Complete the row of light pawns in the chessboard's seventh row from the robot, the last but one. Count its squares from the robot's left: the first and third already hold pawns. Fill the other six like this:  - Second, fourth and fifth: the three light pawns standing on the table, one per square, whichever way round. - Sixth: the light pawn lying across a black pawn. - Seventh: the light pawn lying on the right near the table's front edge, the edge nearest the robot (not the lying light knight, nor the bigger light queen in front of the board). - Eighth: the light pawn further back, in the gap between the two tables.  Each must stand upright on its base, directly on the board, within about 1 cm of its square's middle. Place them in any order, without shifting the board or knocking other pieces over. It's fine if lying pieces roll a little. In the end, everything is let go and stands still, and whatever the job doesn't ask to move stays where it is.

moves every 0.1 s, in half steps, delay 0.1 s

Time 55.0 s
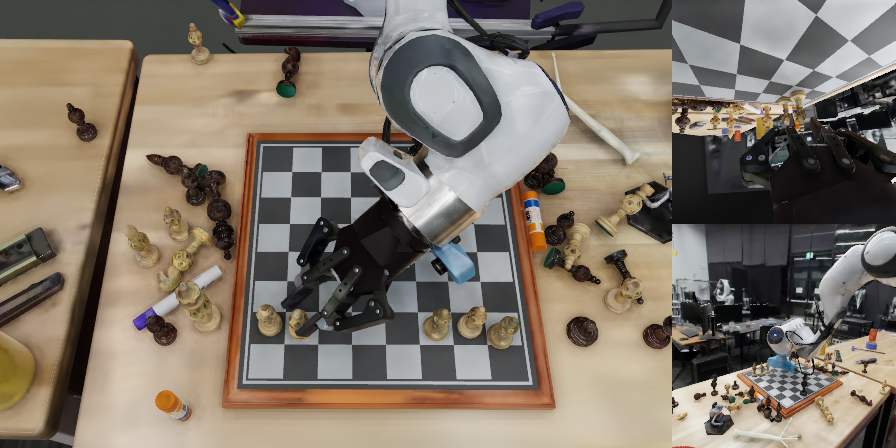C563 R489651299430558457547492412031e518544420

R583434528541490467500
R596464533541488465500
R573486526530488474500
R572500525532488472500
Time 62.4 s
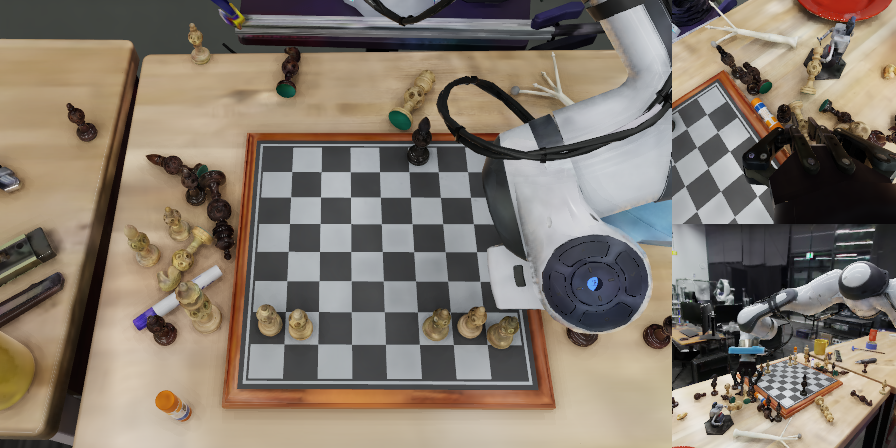C563 R575669326533583545577504437021e514564401

R502490499
R503482497
R502436493494500505490
R504390489487500509490
R500350494476500518490
R501326507469500525490
R500366518476500521490
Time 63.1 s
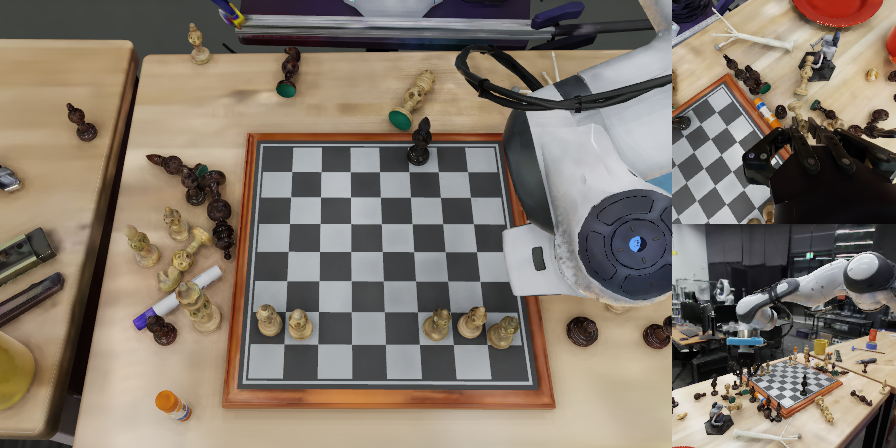C563 R575654322528589536577501436021e517557406

R500418524486500515490
R498470523495500507490
R501500513
R501510504
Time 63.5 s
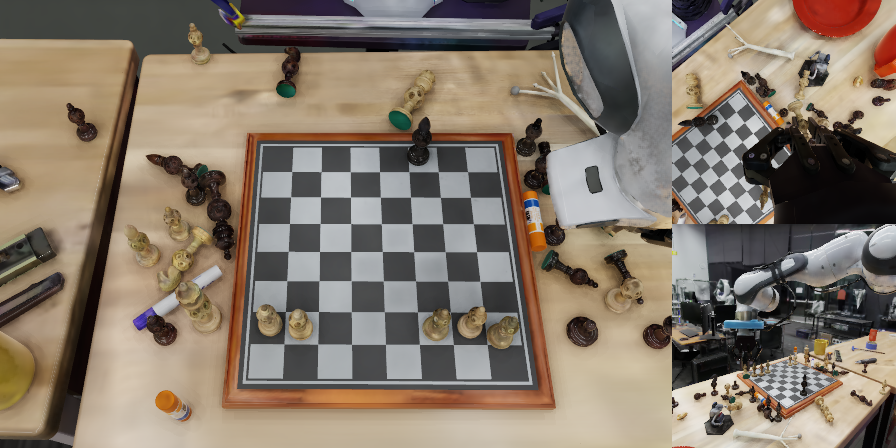C563 R574643326520593529577503437021e521548415

R502506499
R505500496
R509498495
R510496496
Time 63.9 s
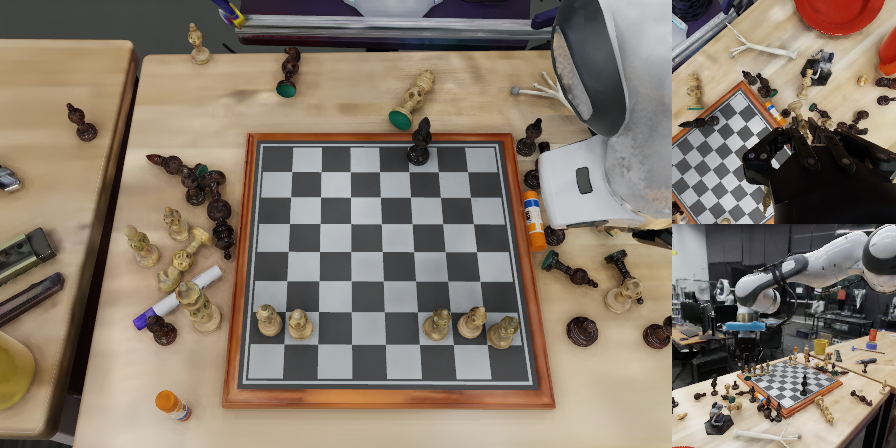C563 R573644326521593530577503436021e521548415

R510496496
R507496496
R505496496
R502498496
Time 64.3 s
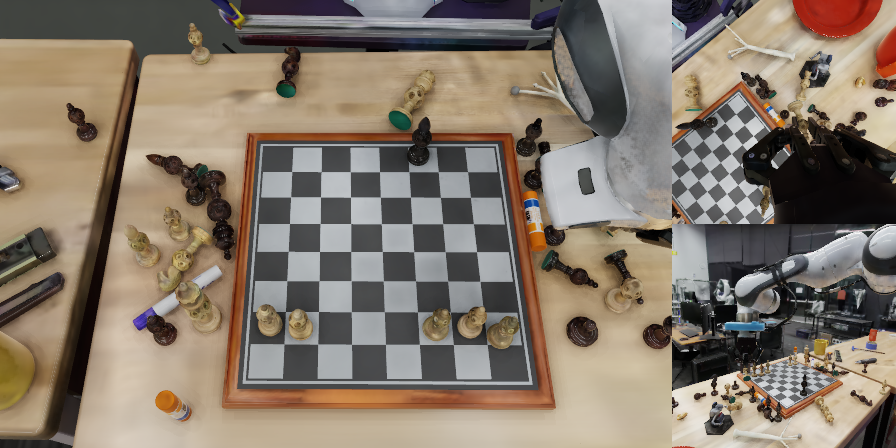C563 R575644326522593530577502436021e520548415

hold
hold
hold
hold
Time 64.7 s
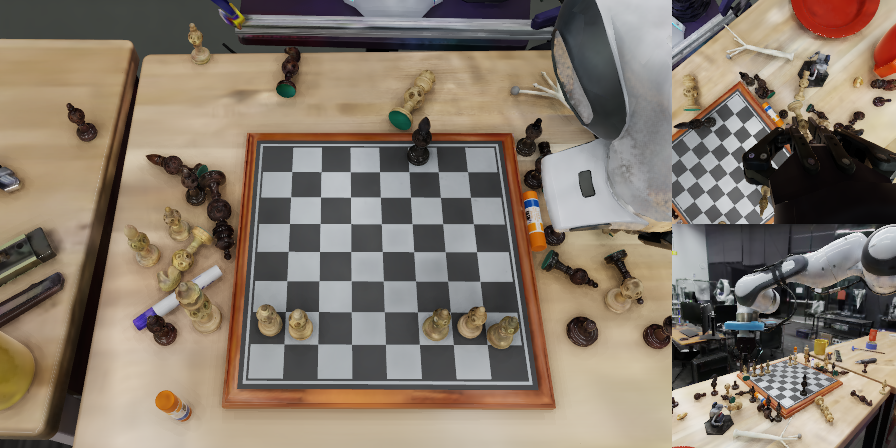C563 R575644325523593530577502436021e520548415

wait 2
R467476492493506514490
R435454480485514526490
R404434472478520538490
R386420472471522546490
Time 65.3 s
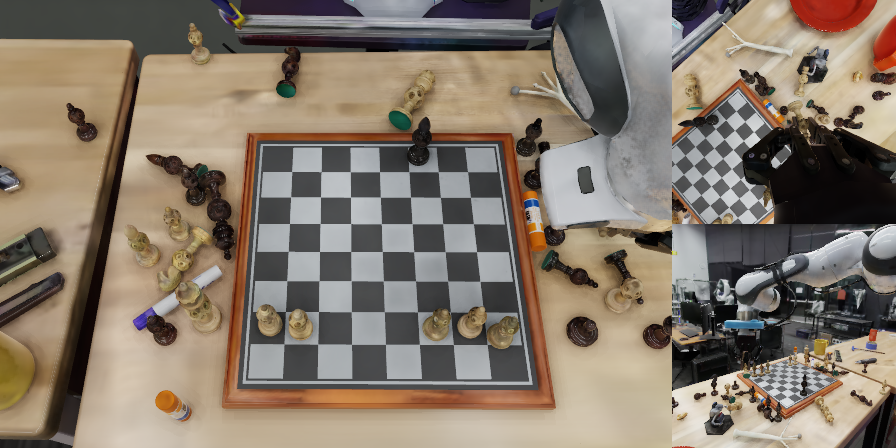C563 R570641322518595525573504432021e521547417

R380414475468524549490
R380414478465524549490
R385428484467524545490
R392440486467522542490
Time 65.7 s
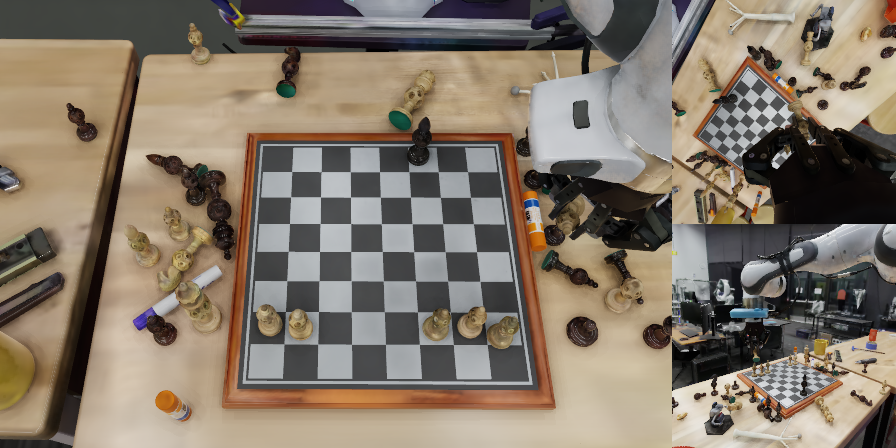C563 R554628316500600510563508423021e523542424

R409456489472518535490
R407472488471516533490
R405484485469516532490
R409492487472514529490
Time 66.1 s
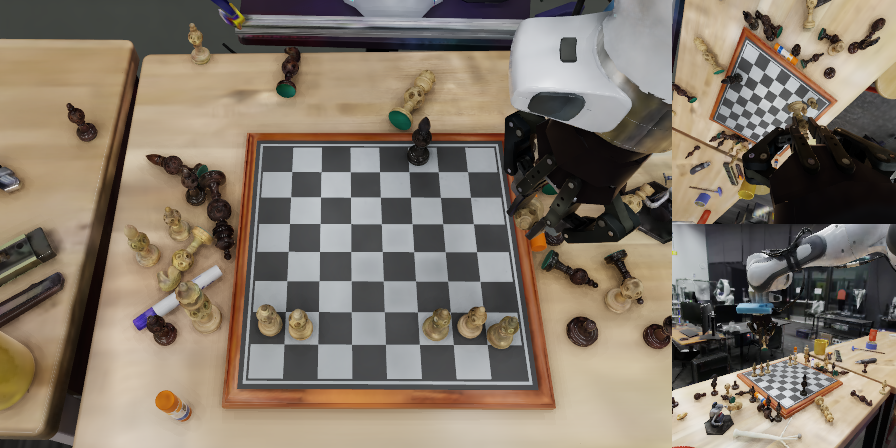C563 R541622312485599497554506416021e524538430

R407508488472514529490
R407518488470516529490
R414522490471514528490
R417532493470514526490
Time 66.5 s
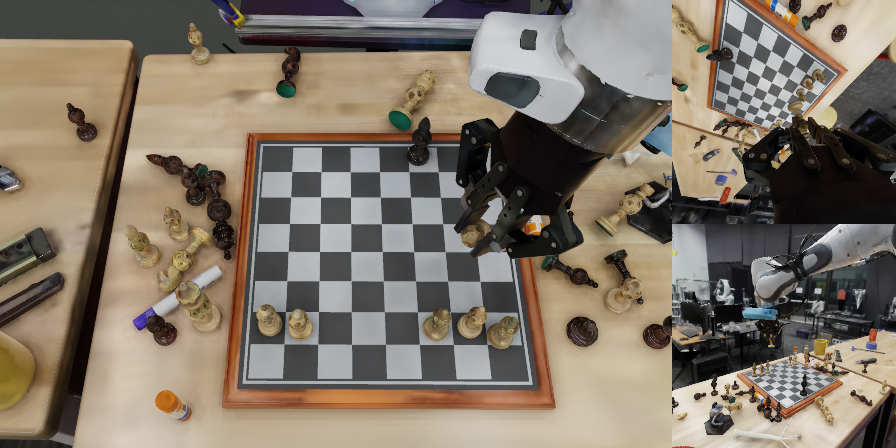C563 R528625307472595486546501411021e524537432

R418538492468514528490
R425538493470512526490
R427542495469512525490
R428544491467510523490
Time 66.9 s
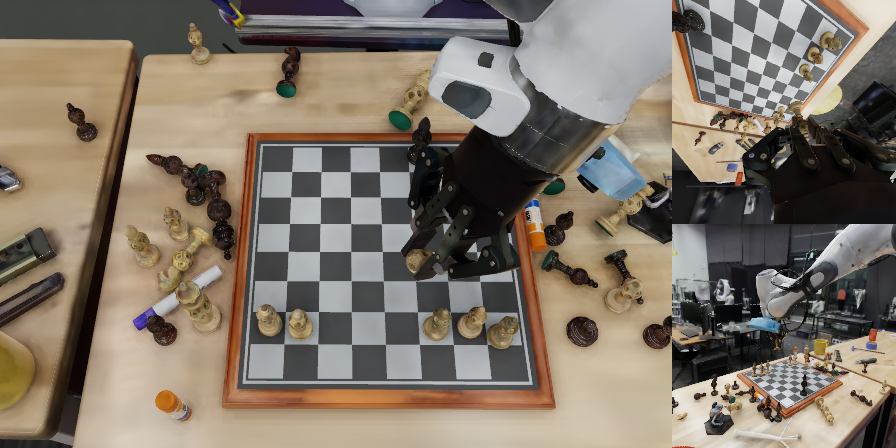C563 R516631304459588476538493408021e523537432

R434542491470510521490
R438552490470508521490
R440558486467508520490
R448558487470508518490
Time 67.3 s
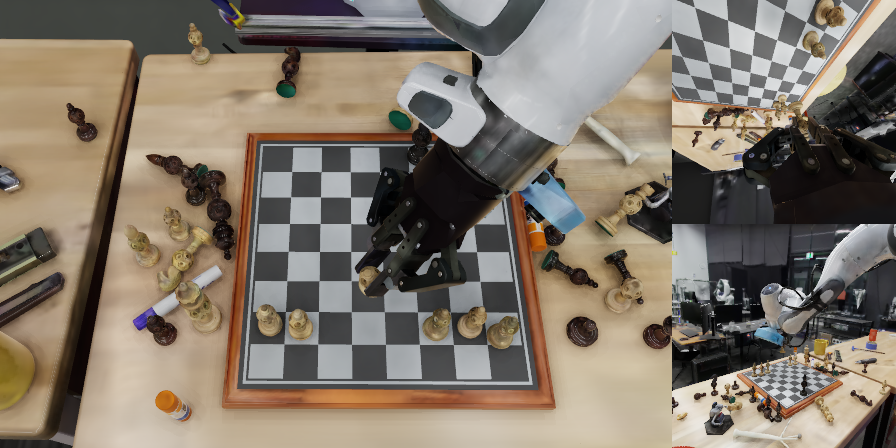C563 R505637302447578466533482407021e522538430

R462570490478504511490
R478572493485500507490
R488568495488498505490
R493560495493498504490
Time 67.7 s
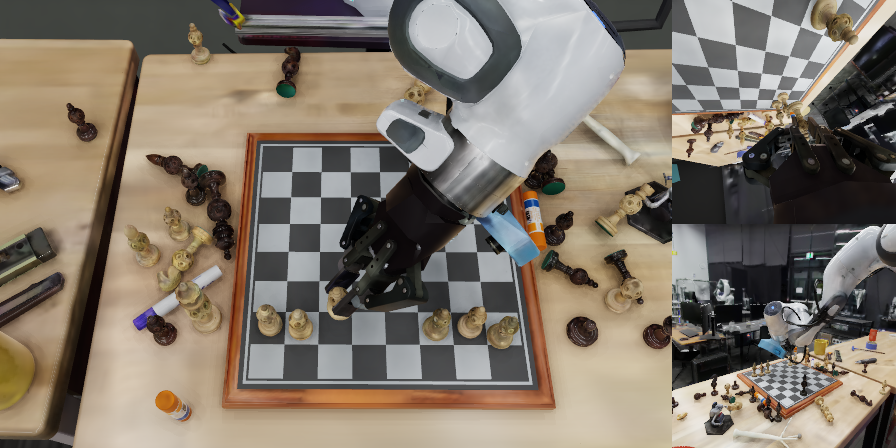C563 R499647300441571461531475408021e520541425

R496550498494496502490
R500540497
R503530497
R503526497
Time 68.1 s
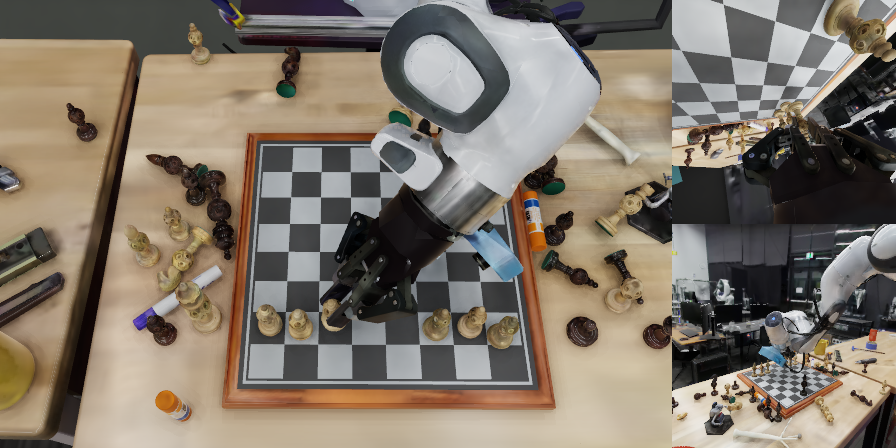C563 R498654300441570460530474408021e519543422

R506522498
R505520496
R505520496
R505520496
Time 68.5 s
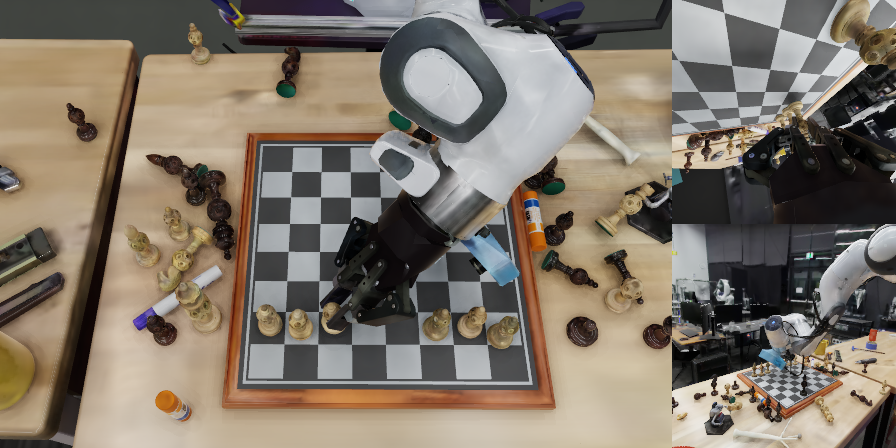C563 R498657301441570460530473408021e518544420

R505516496
R505510496
R503506495
R503502495
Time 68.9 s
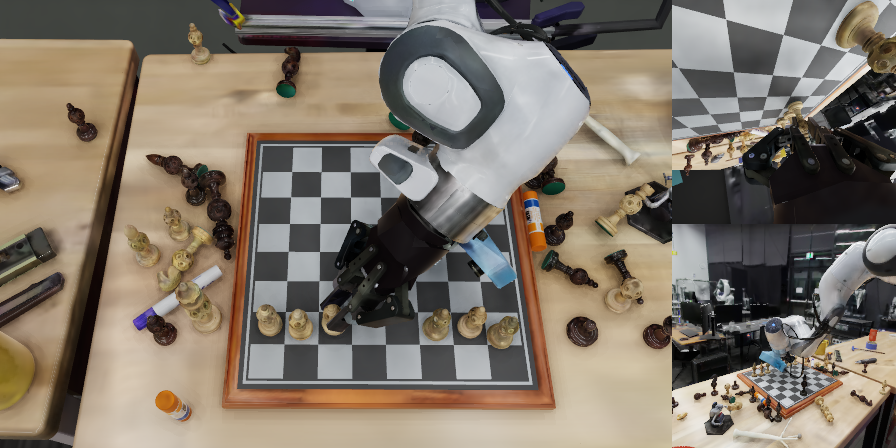C563 R498659301441570460530473408021e518545420

R505502493
R506502495
R505502496
hold
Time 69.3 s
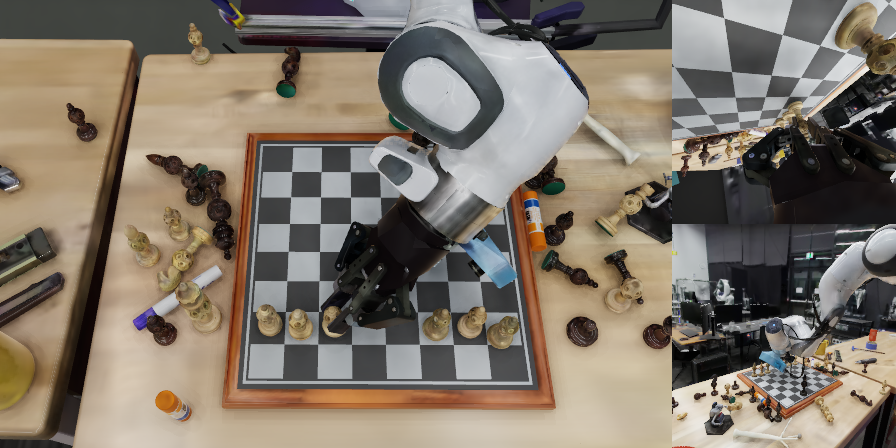C563 R498659300441570459532473409021e519545419

hold
hold
hold
R500500503500502500514
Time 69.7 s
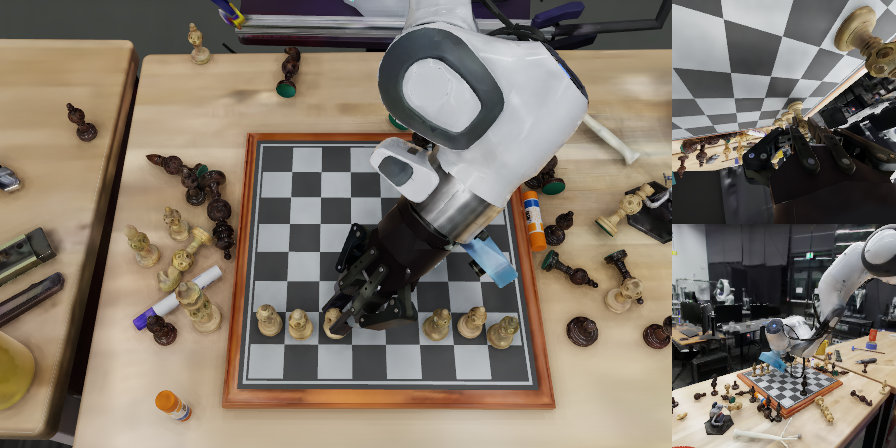C563 R499659300441569458533473409021e519545419

R500500503500502500510
R500500503500500500510
hold
hold
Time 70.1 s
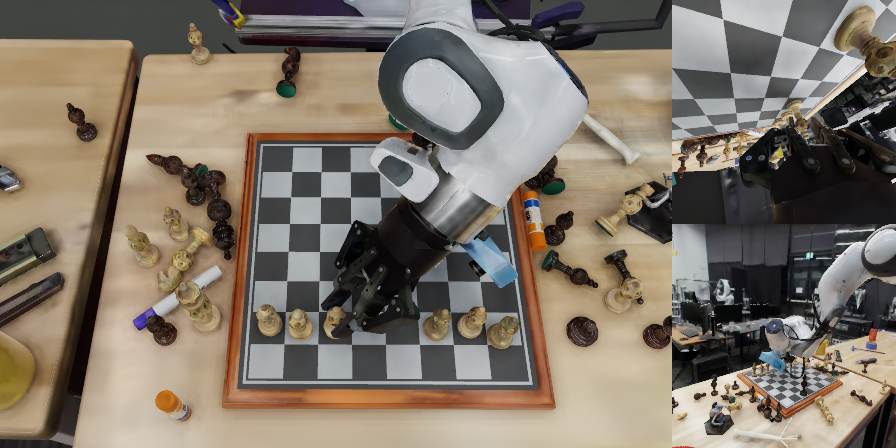C563 R499659300441569458532473409031e519545420

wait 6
R500492503
R503482503
R499436508503500497500
R496390514506498495500
R483388541512496492511
R471406567515494490511
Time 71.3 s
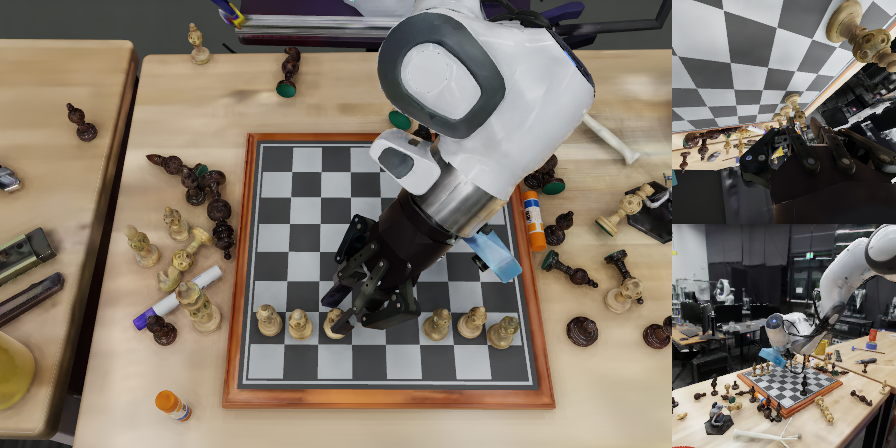C563 R498650300443571459532474409033e520542424

R462438594516494488509
R470468584515494490500
R471486589515494490500
R471496592515492490500
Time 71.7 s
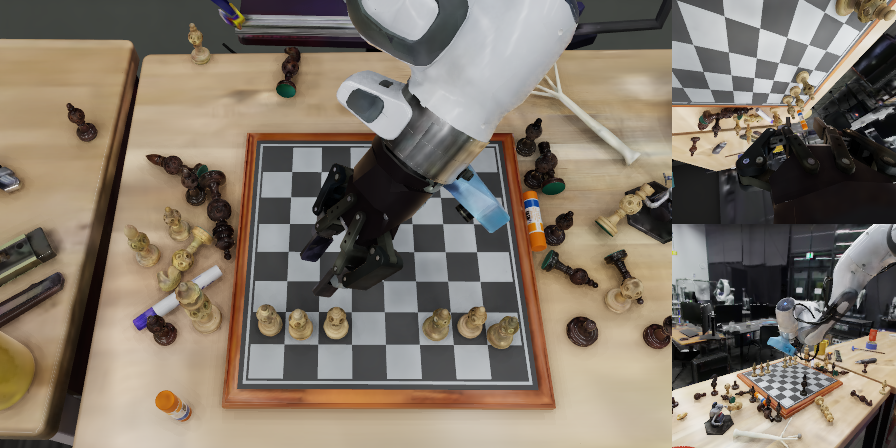C563 R493643310447576463532477408042e521536435

R468500600516492488500
R470498584513494491500
R469496586512494489500
R468496589514492488500
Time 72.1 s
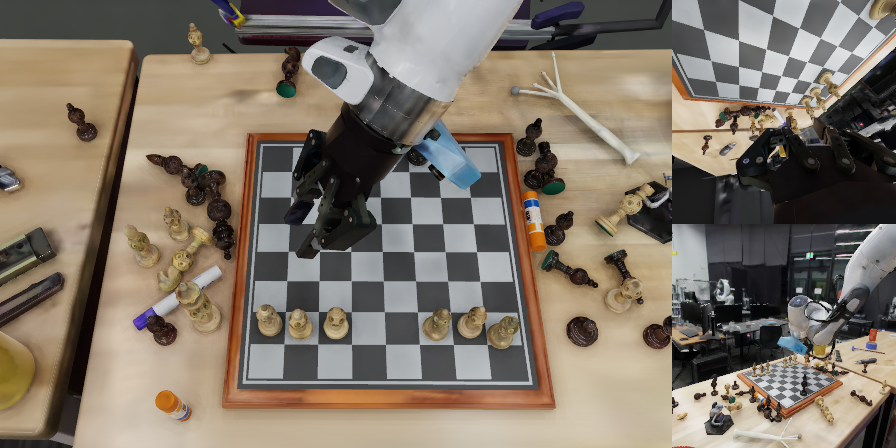C563 R488645321452581467533482407042e522533442

R464498598515492487500
R469494580511492491500
R469494583511492491500
R470496587512492489500
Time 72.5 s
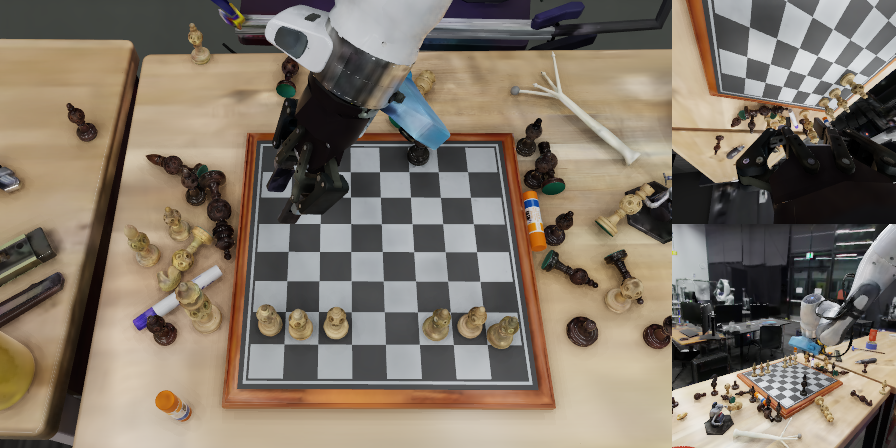C563 R483646332458586471535485407042e523532450

R465498594514492488500
R471494579511492491500
R472494580509492489500
R472496583509490489500
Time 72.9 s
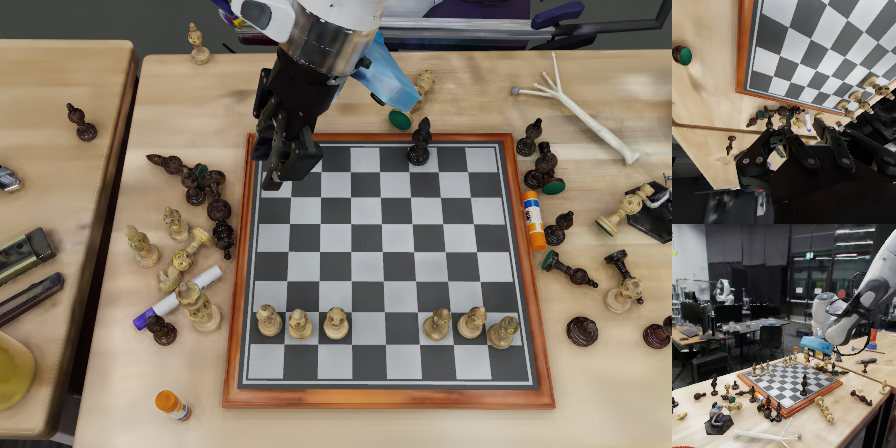C563 R477647343463590475536489407042e525530456

R468498591511490488500
R476496576509492489500
R479496577509490489500
R479498579511490488500
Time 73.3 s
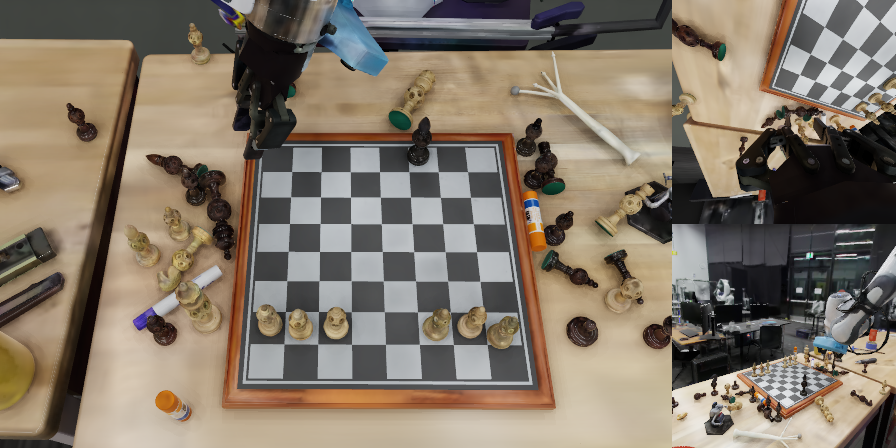C563 R471647354468592479537491408042e525530463

R474500589512490487500
R479498577511492488500
R480496578511490488500
R482496582512490487500
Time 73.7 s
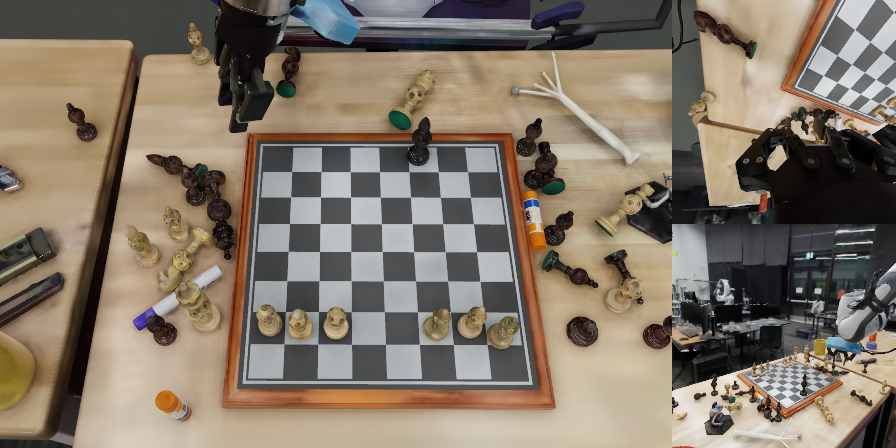C563 R465649365473595482540494408042e525530469

R478498591512490484500
R485496574509490486500
R483496575509490486500
R483496578511490485500
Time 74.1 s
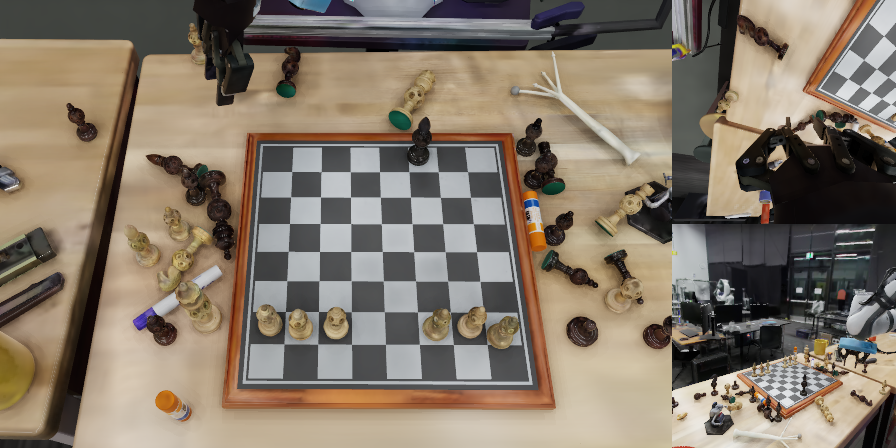C563 R460650377479597487542497409042e525530474

R477498586511490482500
R481496570508490485500
R480496571508490485500
R479496577510490484500
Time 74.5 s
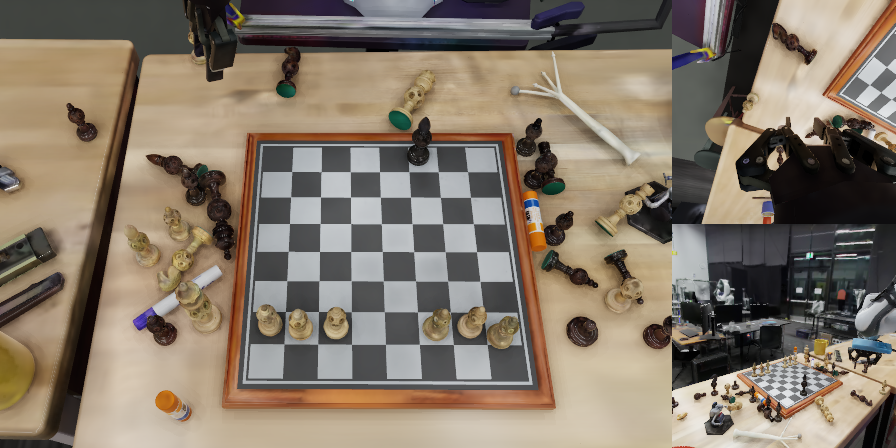C563 R456651388485599491544499410042e525531478

R474496583510490484500
R477494571508492485500
R477492562507492486500
R482490553505492488500
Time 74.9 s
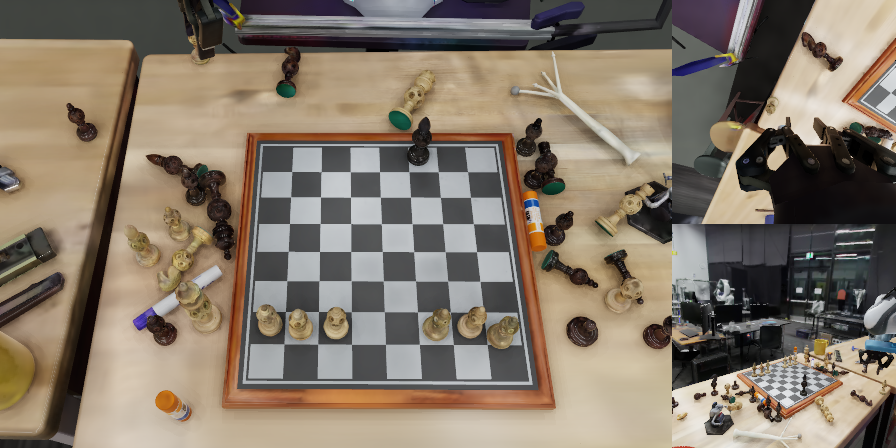C563 R452652399491600496547501412042e525531481

R481488545504492489500
R483488539504494489500
R485486532502494490500
R488486526502496490500
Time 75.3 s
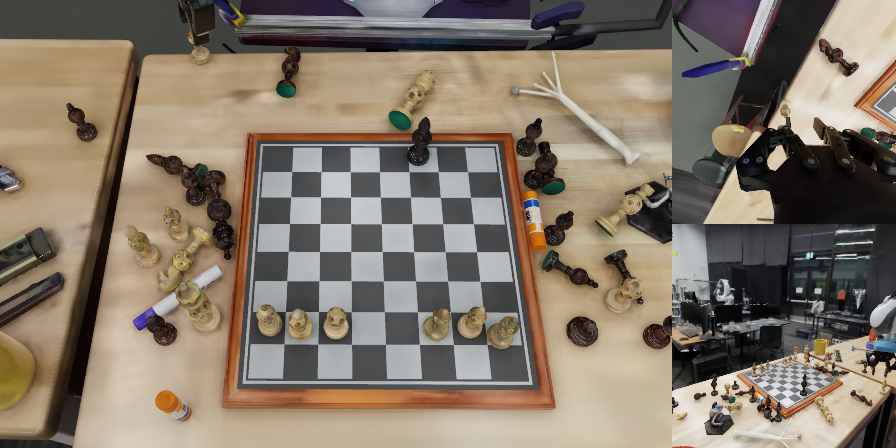C563 R449653405495600498549501413042e524531482

R488486523501496492500
R489486520502496493500
R489486520502496493500
R490486519502496493500
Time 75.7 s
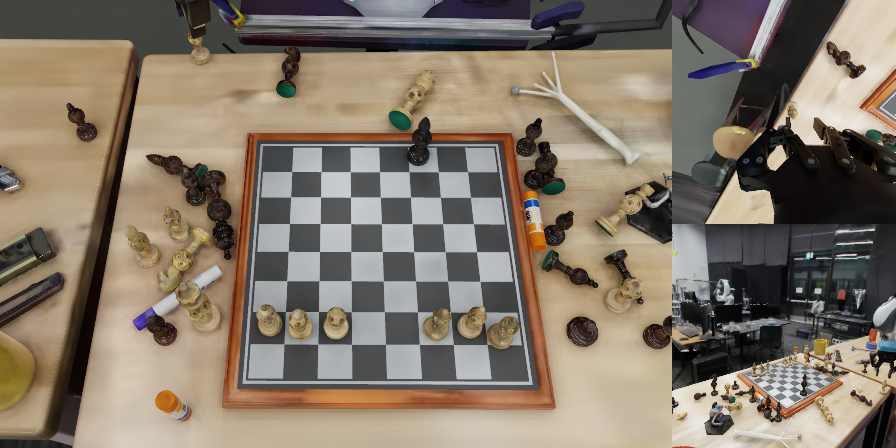C563 R448653408497600499549501413042e524532483

R490486516502496493500
R494486511500496494500
R495486507500496494500
R495486504
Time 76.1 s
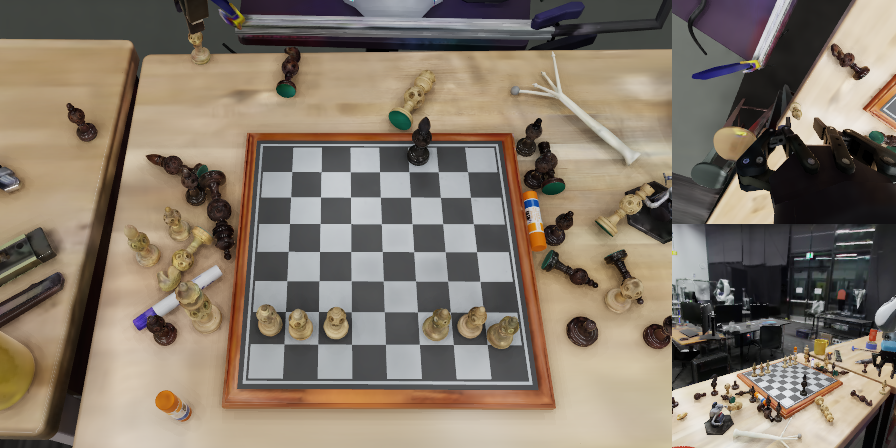C563 R447653410498600500550501413042e524532483

R495486504
R497486503
R496488501
R497492500
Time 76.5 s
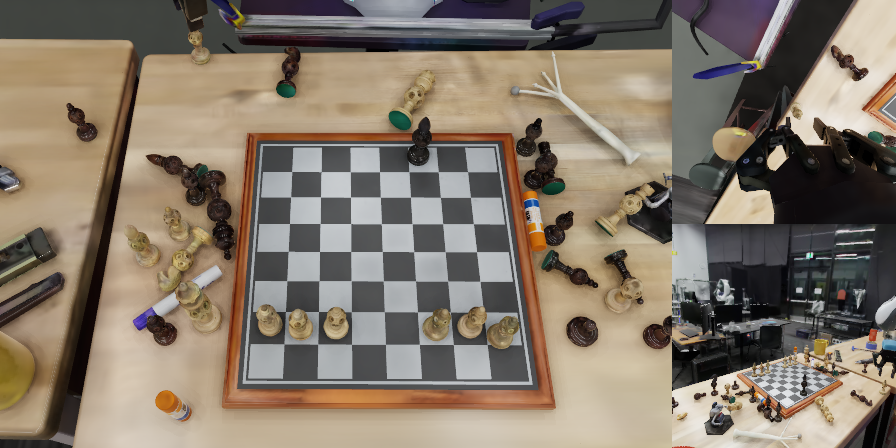C563 R447652410500600500550500414042e524532483

hold
hold
hold
hold
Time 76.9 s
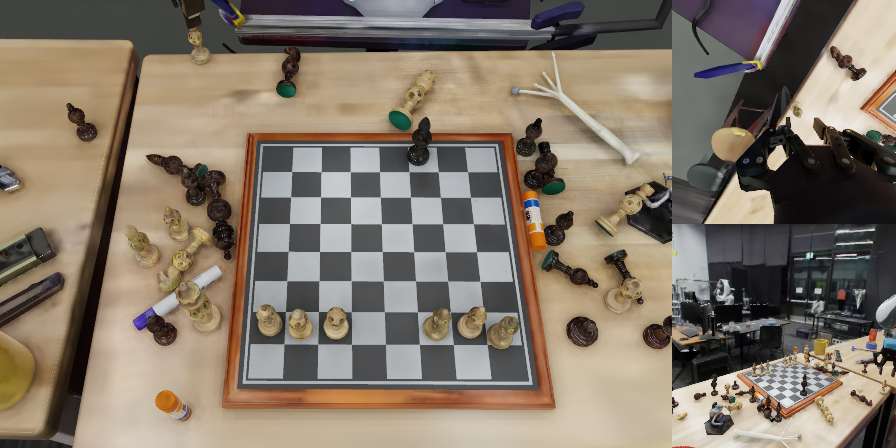C563 R447651410500600500551500414042e524531482

R500532500
R500562500
R499560498
R497568500
R496568498
R496556498
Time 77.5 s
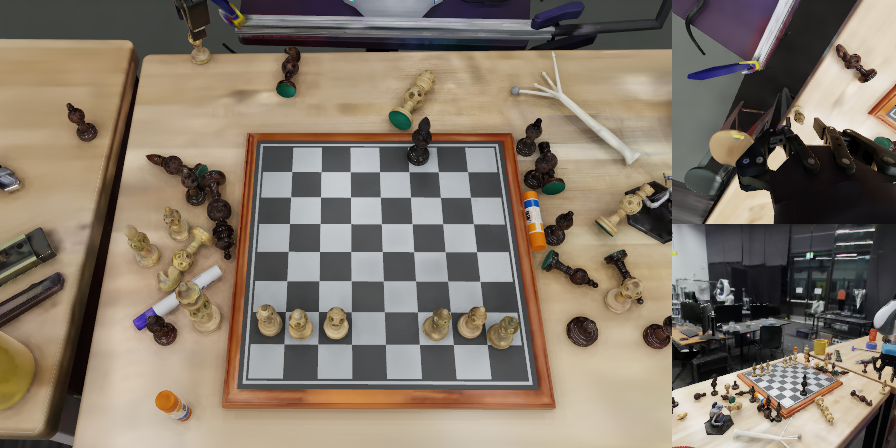C563 R447659410501600501551500414042e521531478

R497544497
R498528494
R499516493
R499512493
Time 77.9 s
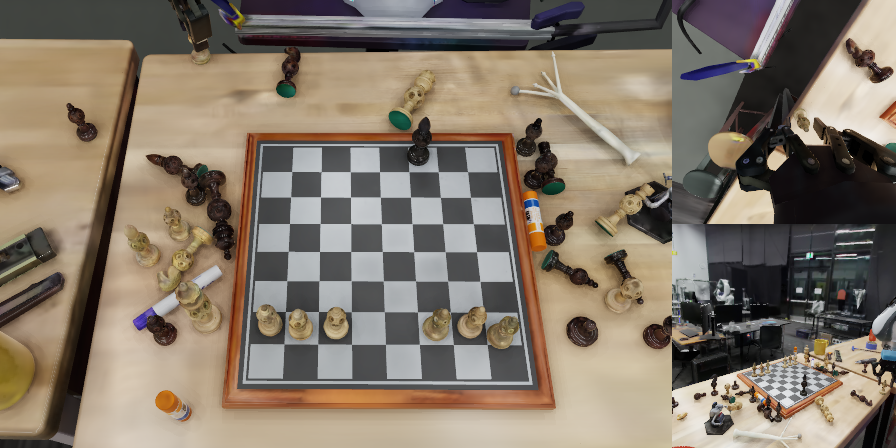C563 R447664411501600502551501414042e519530474

R501510492
R501510492
R503510495
R503508497
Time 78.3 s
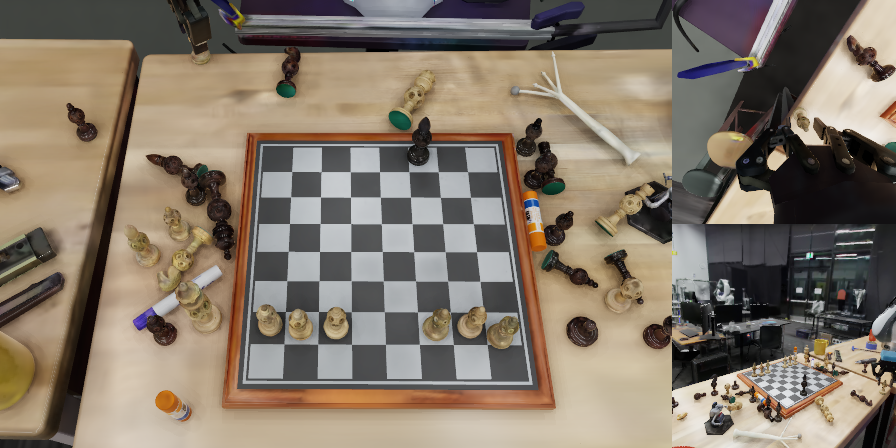C563 R447664410500600500551500414042e519530473

R502504499
R500502500500500500460
R500500500500500500460
R500500500500500500461
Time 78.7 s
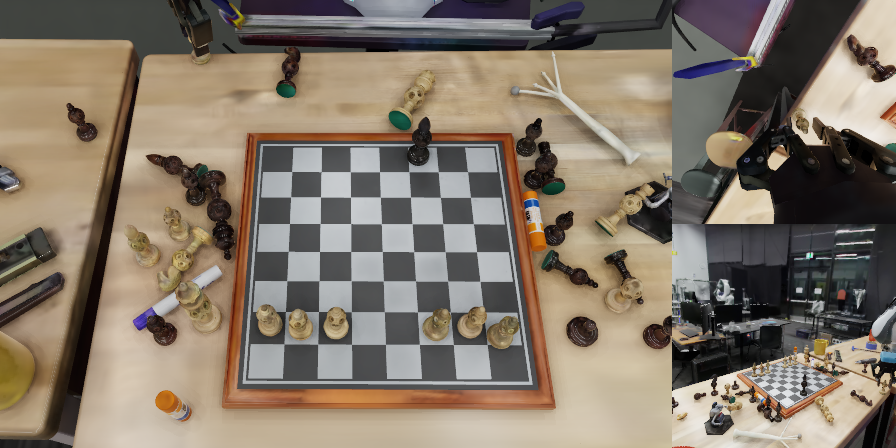C563 R447665410500600500551500414029e518530473

R500498500500500500471
R500500500500500500479
R500500500500500500479
R500500500500500500479
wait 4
R500490500
R500482500
R500434500
R500388500
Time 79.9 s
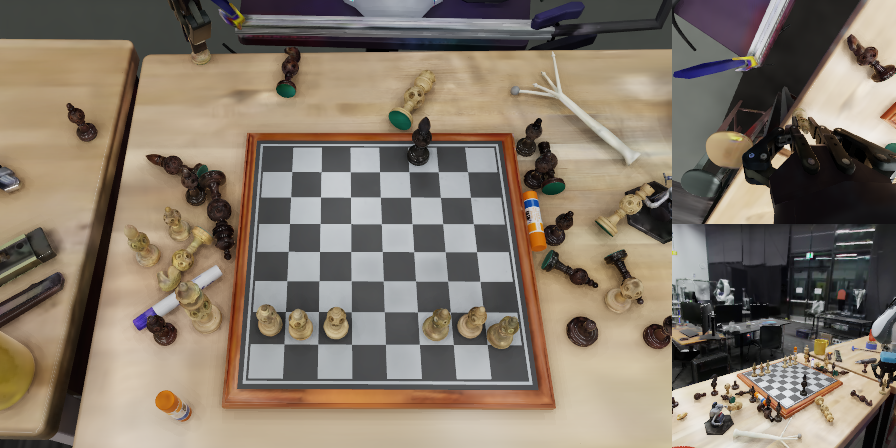C563 R447665410500600500551500414021e520531475

R508346491
R514322483
R513362491
R510412502504504505490
